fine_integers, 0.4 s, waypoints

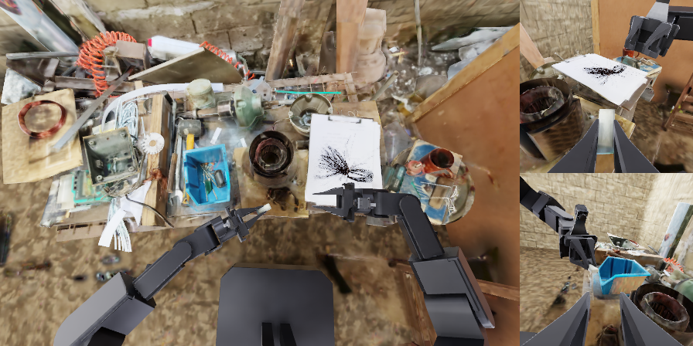R 469 -51 249, 1 100 -2, 99 0 16, 29. L 439 99 204, 51 -85 -15, -86 -51 -2, 14. Camera 374 99 885, 25 1 -97, 4 -100 0
46853,-5093,24872,-11500,-13444,-13195,2942,43862,9880,20421,17249,-10025,15029,1419

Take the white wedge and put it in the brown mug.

46890,-4942,25396,-11389,-13436,-13338,2995,45929,5913,21615,14274,-11786,14323,0
